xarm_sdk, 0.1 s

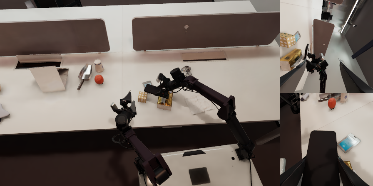R 442 153 140, 14 76 -63, 86 -41 -30, 78. L 342 330 250, 93 -36 -1, 9 19 98, 88. Camera -180 345 1149, 52 -6 -85, -13 -99 0
right.set_servo_cartesian([442.0, 152.7, 139.8, -154.8, -46.0, 46.1])
right.set_gripper_position(751)
left.set_servo_cartesian([342.2, 330.3, 249.8, 90.8, 12.2, 68.9])
left.set_gripper_position(849)

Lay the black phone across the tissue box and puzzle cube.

right.set_servo_cartesian([445.4, 160.2, 125.5, -169.7, -47.3, 61.5])
right.set_gripper_position(351)
left.set_servo_cartesian([342.2, 330.4, 249.9, 90.7, 12.2, 68.9])
left.set_gripper_position(850)
